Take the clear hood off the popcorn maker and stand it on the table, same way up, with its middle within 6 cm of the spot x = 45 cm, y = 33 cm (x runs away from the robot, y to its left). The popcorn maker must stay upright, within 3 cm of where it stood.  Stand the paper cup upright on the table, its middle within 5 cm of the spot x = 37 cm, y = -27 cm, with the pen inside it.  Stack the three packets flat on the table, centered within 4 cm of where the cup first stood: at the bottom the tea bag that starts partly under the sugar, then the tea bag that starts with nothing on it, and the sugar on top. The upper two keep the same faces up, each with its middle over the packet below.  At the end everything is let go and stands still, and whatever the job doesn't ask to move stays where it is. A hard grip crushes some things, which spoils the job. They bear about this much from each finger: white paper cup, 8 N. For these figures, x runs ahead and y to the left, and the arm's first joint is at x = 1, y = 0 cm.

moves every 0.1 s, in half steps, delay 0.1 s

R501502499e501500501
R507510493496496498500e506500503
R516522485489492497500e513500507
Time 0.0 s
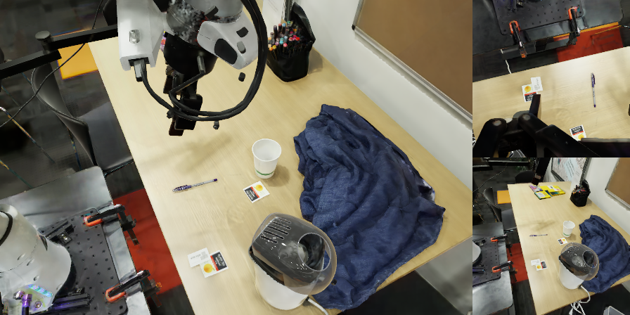C551 R476602356465593501479491597088e387530320

R526536475480488494500e521498510
R540550467473480492500e531498515
R550560463466474491500e539500521
R563568459462468489500e547500527
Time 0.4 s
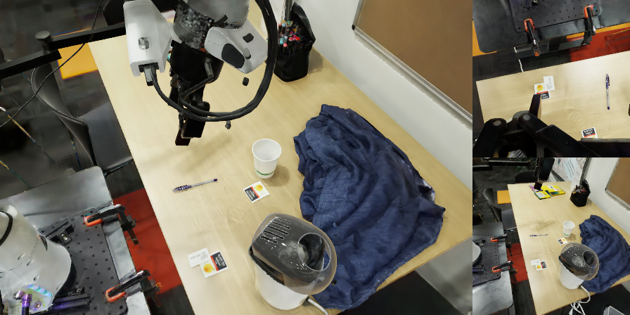C551 R480608351467594488472502596088e391530321

R573570458456460489500e553502533
R585572458452454487500e557504537
R592570463449446487500e561506541
R601566470449440487500e562508546
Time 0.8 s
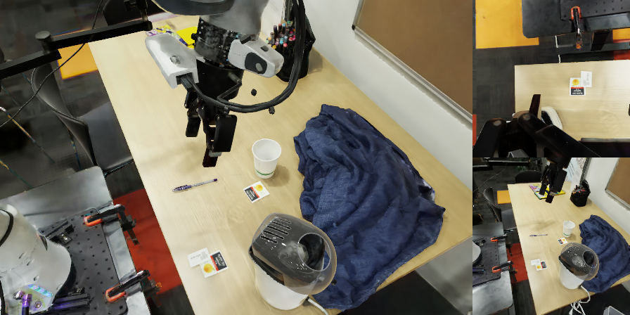C551 R489617345476590464457523587088e397530325

R608564483448432489500e564512550
R615560499448426492500e562516554
R620560519446418493500e564520558
R619562541446412496500e563524561
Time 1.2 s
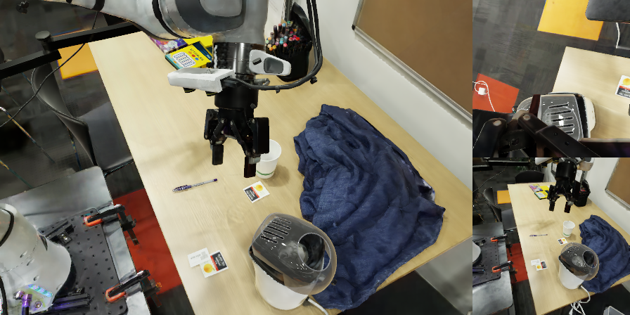C551 R505626342498577436434547558088e406531333

R616566567449408499500e561528564
R608572591450404503500e558530567
R597580612452402507500e555534569
R583588628452400510500e550538571
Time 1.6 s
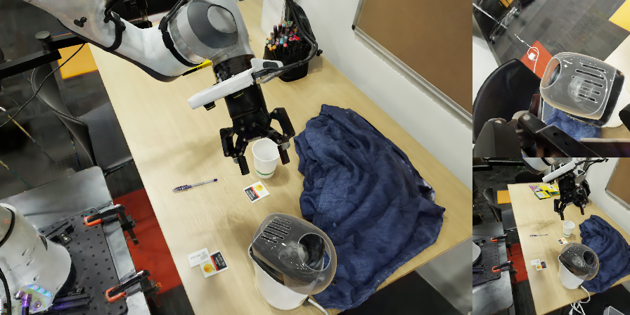C551 R521636351533557425419558508088e416535342

R563600645453400514500e546542572
R540610655453400517500e542544570
R515620662456402520500e538546569
R494628663457404521500e532546566
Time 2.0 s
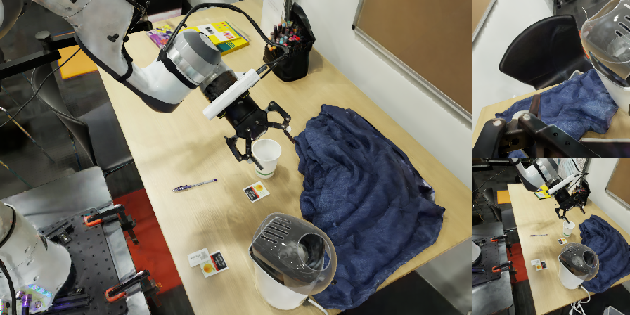C551 R530652373567543439426548453088e422541353

R472632656458408523500e527546563
R454634646461412523500e522546559
R438632633463418524500e518544554
R428626618465422525500e514542550
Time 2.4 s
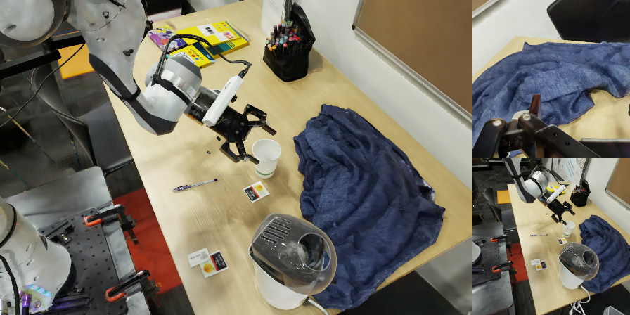C551 R526672396585541467454527415088e427549363

R422618601468430522500e512538544
R421606586473438520500e509534538
R425592569475446518500e506530533
R435576553480454516500e502524526
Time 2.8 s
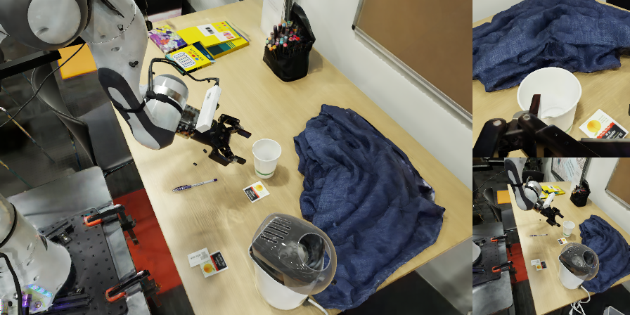C551 R514690412588547491485509401088e429555370

R448556538484464512500e501516518
R464536526490476510500e501510510
R478518515493486507500e498502504
R488506511496492504500
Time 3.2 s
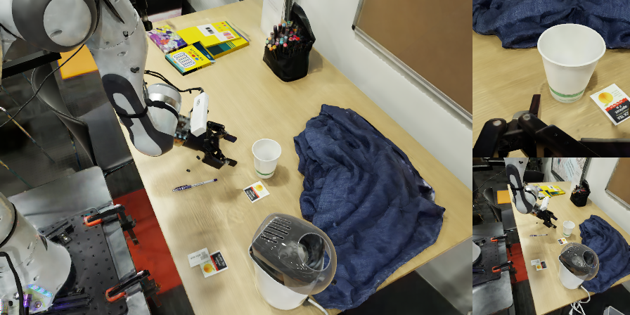C551 R507699417586552501501501400088e429558373

R494500508498494504500
R494500508500494503500
R496498507500494503500
R496498507
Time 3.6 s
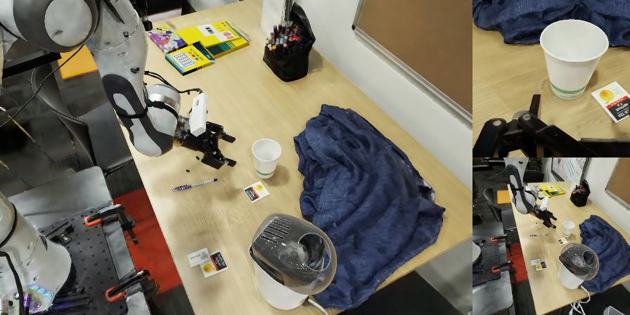C551 R506700417585552502503500400088e429558373

R496498504
R499496501
R500496500
R501494499
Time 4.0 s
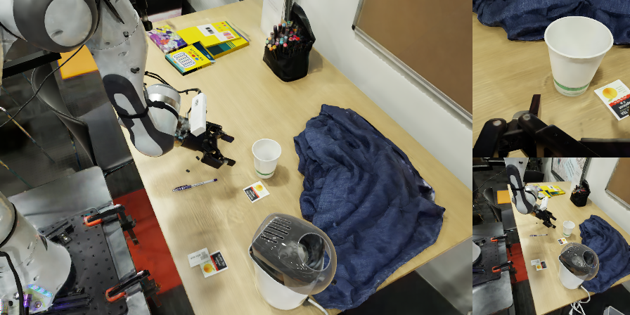C551 R506700418585553504505500400088e429558373

R501494499
R501494499
R500494500
R500496500
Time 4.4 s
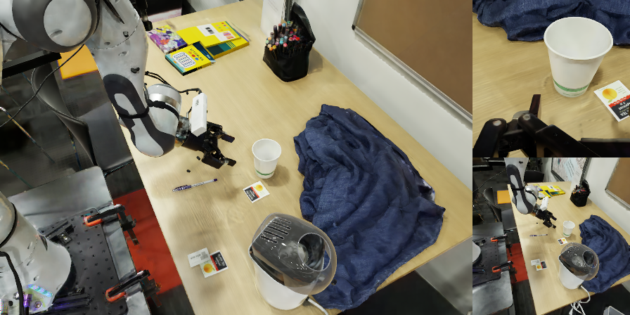C551 R506700418585553504505500400088e429558373

hold
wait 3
R518510499
R538520500
R561532503
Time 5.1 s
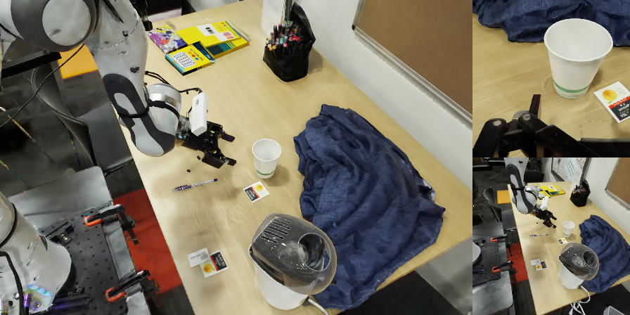C551 R507700418585553504505500400088e430558373

R578548506
R586562509
R590576511
R585578514
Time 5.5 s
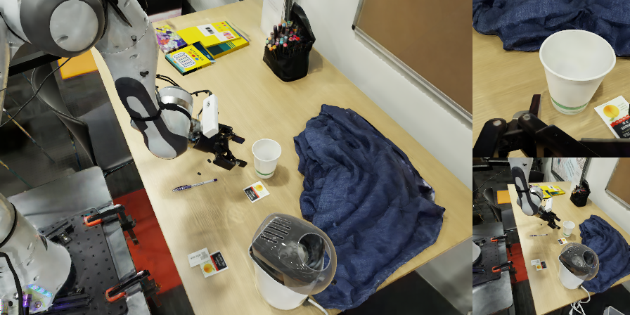C551 R515701417585552504506499400088e433561374

R577576515
R565568516
R556560516
R541548514500502503494
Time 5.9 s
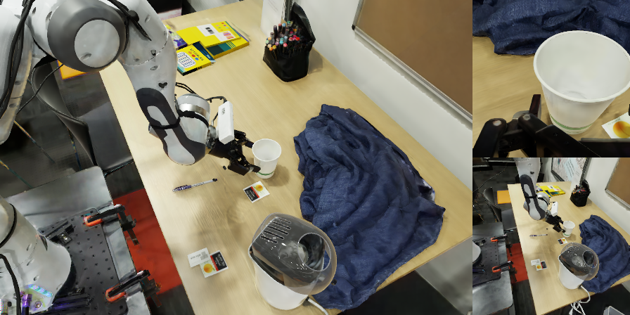C551 R525708417585552504505499400088e438568375

R528540512501502501494
R517532509501502501495
R513530507
R511526506
